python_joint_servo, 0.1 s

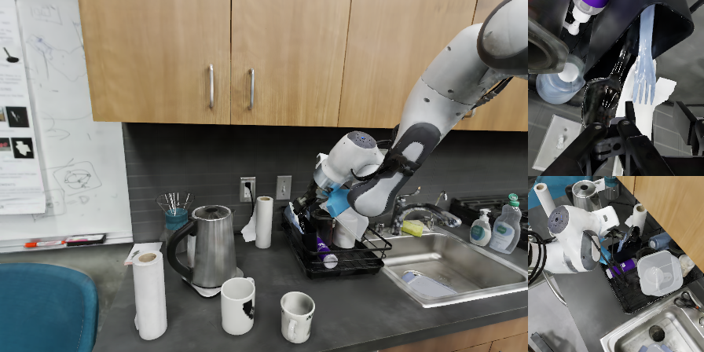R joints -23 16 9 -129 -51 186 27, 661 -69 226, 63 -5 -78, -12 98 -16, 41. Camera 65 506 549, 79 -55 -25, -56 -82 4
arm.servo_j([-0.393, 0.272, 0.150, -2.259, -0.895, 3.252, 0.476])
arm.gripper.move(0.041)

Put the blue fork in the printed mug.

arm.servo_j([-0.326, 0.357, 0.089, -2.186, -0.894, 3.256, 0.485])
arm.gripper.move(0.042)
